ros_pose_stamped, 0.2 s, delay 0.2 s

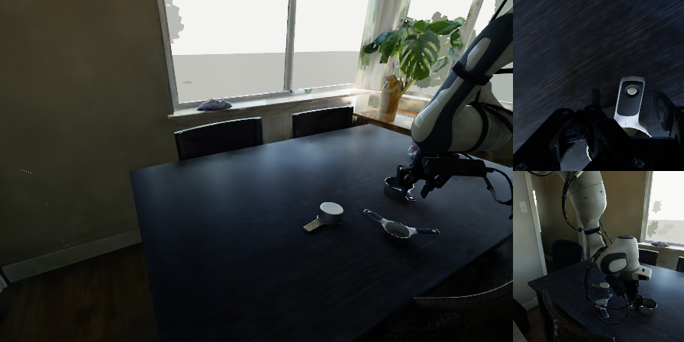R 552 -231 61, 16 -10 -98, 56 83 1, 53. Camera 195 499 475, 79 -42 -46, -47 -88 0
pose: {position: {x: 0.5517, y: -0.2307, z: 0.0613}, orientation: {x: 0.291, y: 0.952, z: -0.024, w: 0.091}}
gripper: {position: 0.0534}

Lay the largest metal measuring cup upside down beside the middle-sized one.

pose: {position: {x: 0.5623, y: -0.2337, z: 0.0436}, orientation: {x: 0.295, y: 0.951, z: -0.027, w: 0.093}}
gripper: {position: 0.0532}
